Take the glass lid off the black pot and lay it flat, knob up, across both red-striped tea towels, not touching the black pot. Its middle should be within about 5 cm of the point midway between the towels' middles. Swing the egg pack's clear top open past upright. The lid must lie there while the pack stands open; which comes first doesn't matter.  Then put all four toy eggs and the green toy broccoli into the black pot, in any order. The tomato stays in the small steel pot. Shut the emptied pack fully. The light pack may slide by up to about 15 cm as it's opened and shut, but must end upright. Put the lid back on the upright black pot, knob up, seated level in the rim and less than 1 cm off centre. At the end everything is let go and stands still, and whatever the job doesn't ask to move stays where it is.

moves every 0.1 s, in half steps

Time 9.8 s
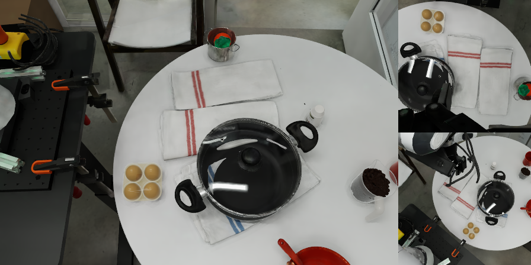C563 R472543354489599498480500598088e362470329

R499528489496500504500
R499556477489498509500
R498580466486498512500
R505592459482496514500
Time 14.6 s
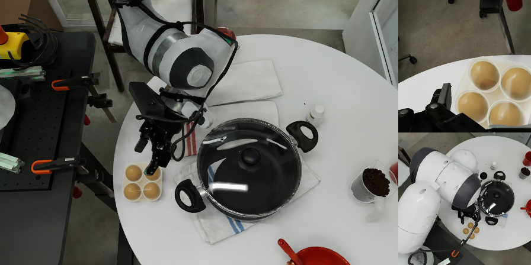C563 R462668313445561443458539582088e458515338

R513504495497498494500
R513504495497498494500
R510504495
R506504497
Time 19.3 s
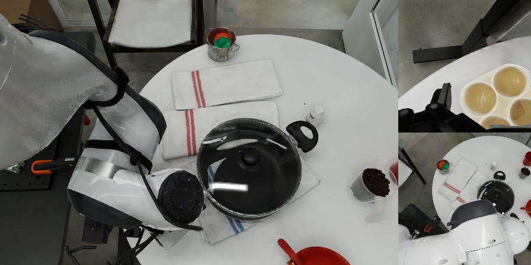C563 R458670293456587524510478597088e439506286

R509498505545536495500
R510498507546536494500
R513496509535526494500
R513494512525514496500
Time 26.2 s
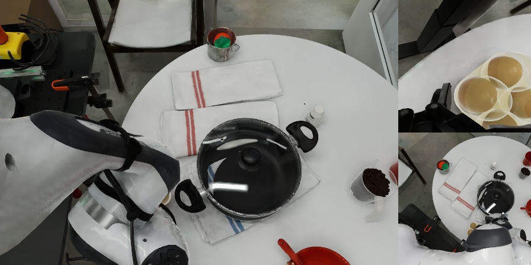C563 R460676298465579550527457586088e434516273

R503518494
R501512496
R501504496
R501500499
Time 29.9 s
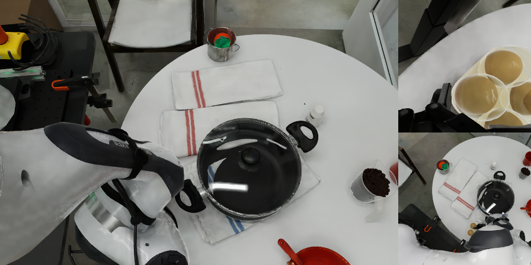C563 R461679300467578554535457583088e435520272

R500488521503508506500
R501480523503508506500
R502474521502506504500
R505468518503506503500
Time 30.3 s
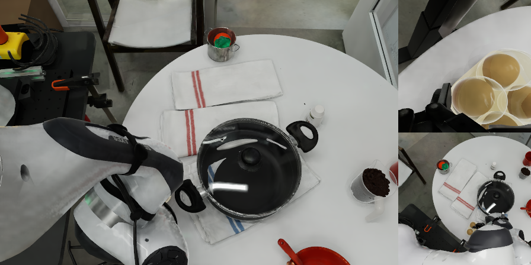C563 R461678302467577554536457583088e435519273

R505466518503506503500
R506464517502508504500
R506464517502508504500
R505464515502508504500
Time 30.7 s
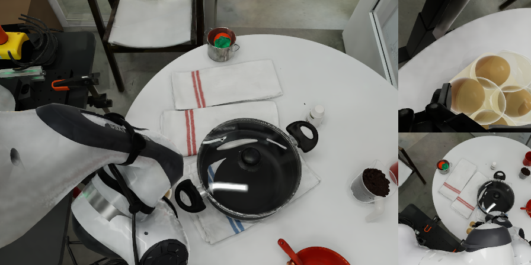C563 R462674303467577554536457583088e434516274

R505472513503506503500
R506478508504506504500
R506486497504506504500
R504492487504506504500
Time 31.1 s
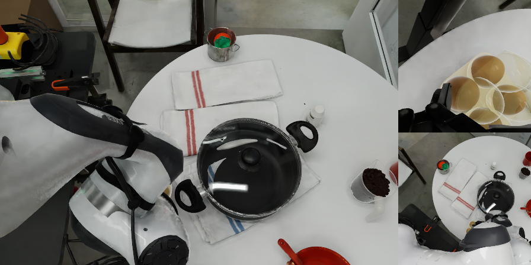C563 R462672303467578554536458583088e434514275

R504504484504506504500
R505512483504506504500
R505518486506506505500
R505520491506504505500
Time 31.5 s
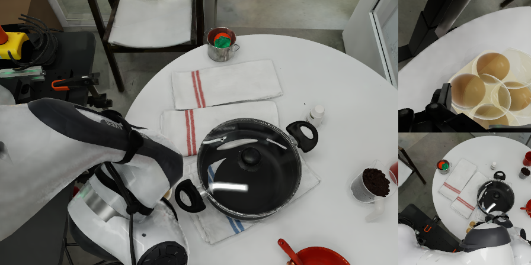C563 R462672301468578553537458583088e434514274

R504524496506504505500
R504528498506504505500
R504530498506504505500
R504532498504502504500
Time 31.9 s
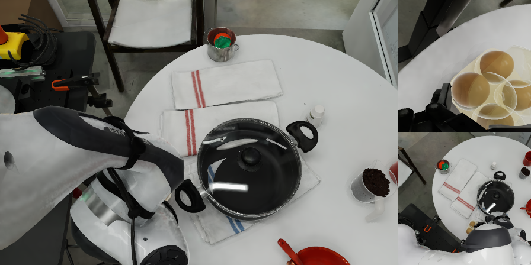C563 R462674301468578554537458583088e434515274

R504530498504502504500
R504526498504502504500
R504522498
R504518498
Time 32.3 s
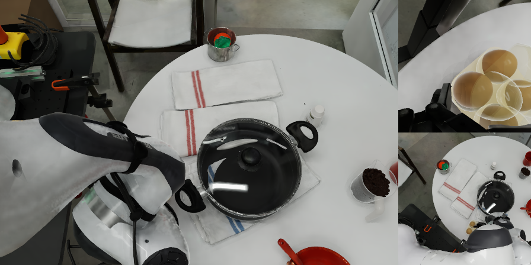C563 R462676301468577555538458582088e434517273

R504516498
R503514497
R503512497
R503510500
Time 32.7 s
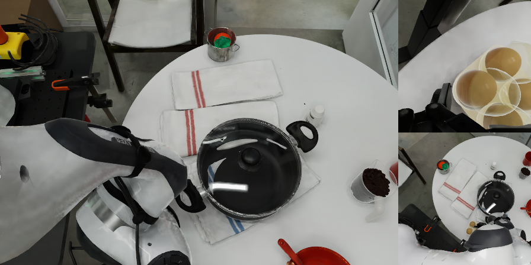C563 R463677301467577555538458582088e435519273

R501504501
hold
hold
R500496500
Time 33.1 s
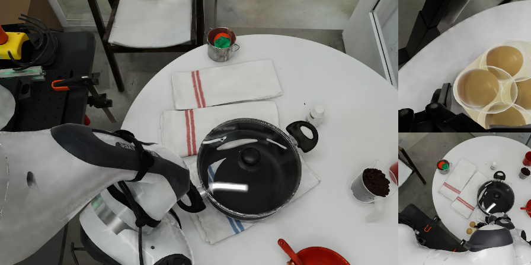C563 R463678301467576556539457581088e435520273

R500496500
R500496500
R500496500
R500496500
R499496499
R499496499
R499496499
R499496499
R499496499
R499496499
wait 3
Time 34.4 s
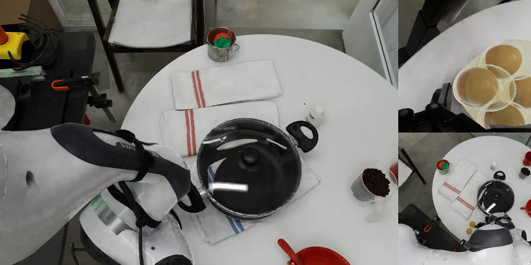C563 R463678301467576556539457581088e435520273

R497498503
R497500503
R493500505500508500500
R490500508500514500500
R491502513499514499500
R495504517498510496500
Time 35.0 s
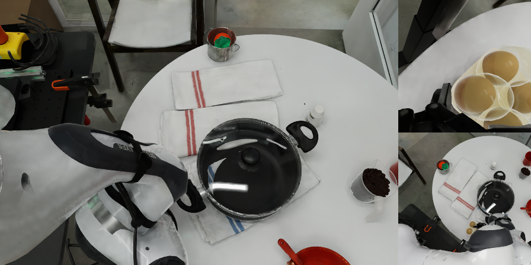C563 R461677302468575558543457579088e435520273

R501502517498506496500
R502498515498504496500
R506492517498504496500
R508486518497504494500
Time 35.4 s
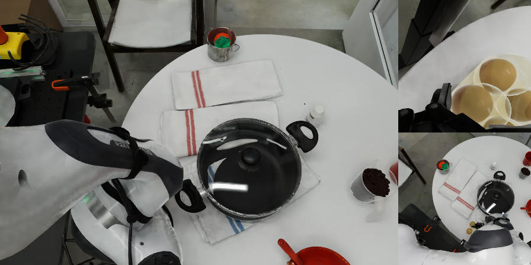C563 R460677304468575558543457579088e435519273

R512478519497504494500
R514472521497504494500
R521466522497504497500
R528464520497504497500
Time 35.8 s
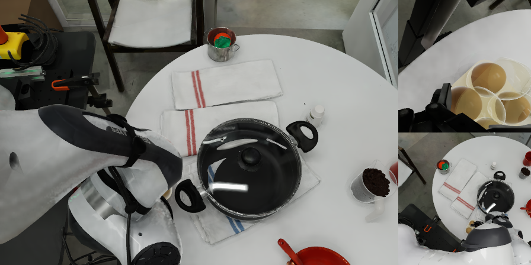C563 R461673307469575558543456579088e434515274

R533464520497504497500
R536462520496506499500
R540464518
R540464515
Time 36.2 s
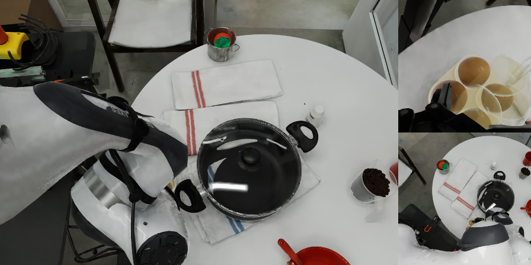C563 R465668309471576558542456579088e434511276

R537472512
R536480508
R527500503494510503500
R520520499489518503500
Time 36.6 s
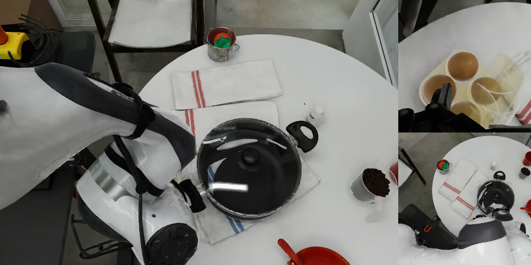C563 R468666310471577557543457579088e434509278

R515534495485524502500
R512546492479528500500
R507542501477530501500
R506536511477530501500
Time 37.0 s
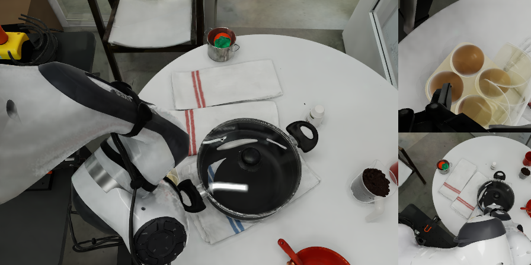C563 R469669309477581554552464577088e435509279

R508528518477530501500
R509522519476528500500
R508514529476528500500
R507504536476528500500
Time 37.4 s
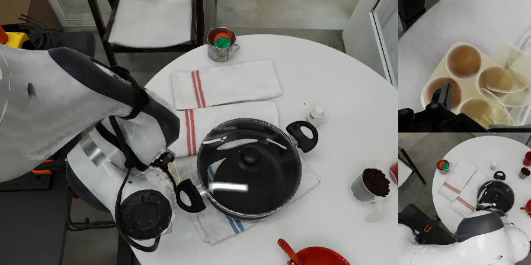C563 R469672312483586548562471573088e437509282

R506496544476528500500
R509490549476530500500
R517482540476530500492
R527478530476530500492
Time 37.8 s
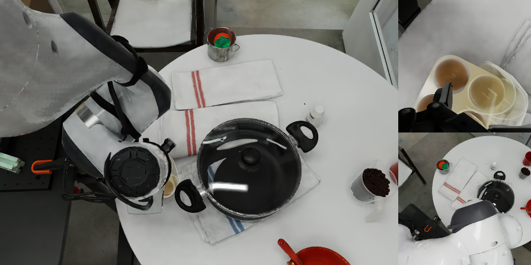C563 R469672318488591540571480568083e441507288

R532474521477530498494
R536472517477530498500
R534476510477528498493
R533480503477528498493
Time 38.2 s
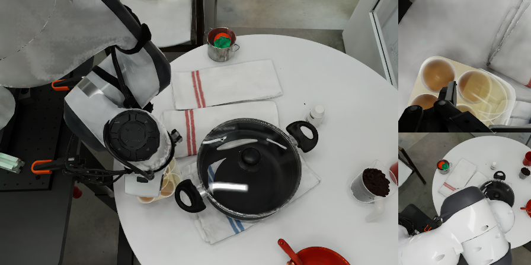C563 R474669321492595531579486560076e443503296

R530484497477528498495
R528486493477530498500
R529486494477530498493
R531484496477530498493
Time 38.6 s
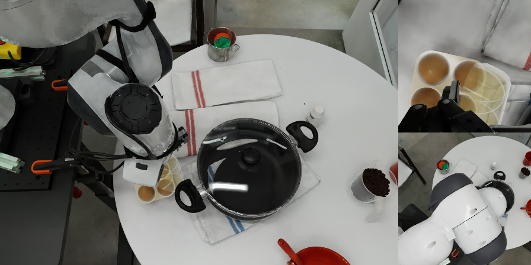C563 R477667320496597522586492551070e445500305

R532482497477528498493
R534482498477528498500
R527486500484522496500
R521492500490514496500
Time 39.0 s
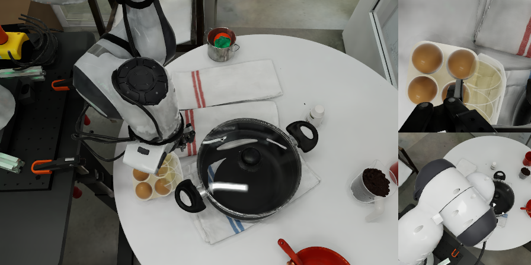C563 R480665320497599513591497542066e447498316

R513498498494510497500
R507502493497508497500
R505502494497506497500
R506502497497506497500
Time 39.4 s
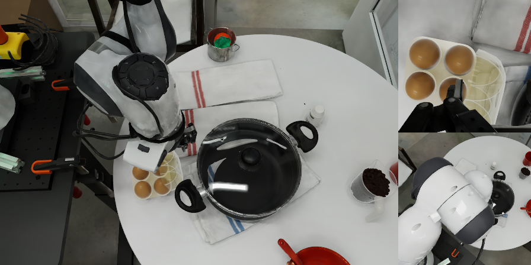C563 R481664319498599512591497540066e447498317

R504504501
R503504503
R502504504
R502504504
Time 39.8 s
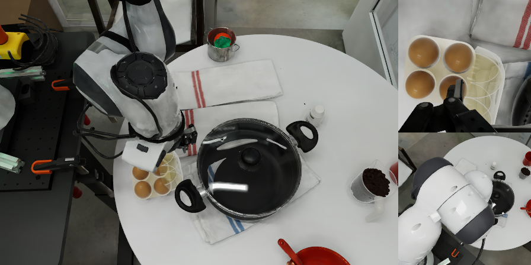C563 R482664319499599511592497538066e447498317

R500504506
R500504506
R502504504
R501504501
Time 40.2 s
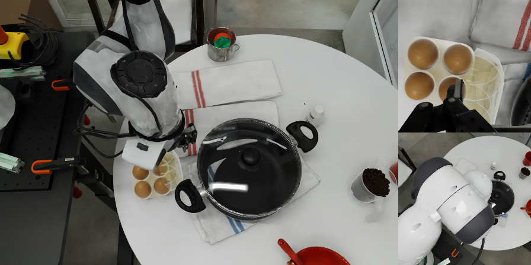C563 R482664320499599511592496538066e447498317

R501504501
hold
hold
hold
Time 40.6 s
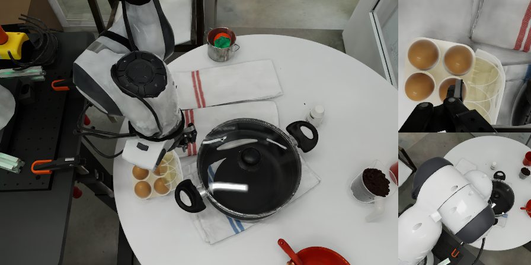C563 R481665320499599511592497539066e447498317

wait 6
R503500497501510501500
R503500494500522503500
R501500493500530503500
R501502490500534503500
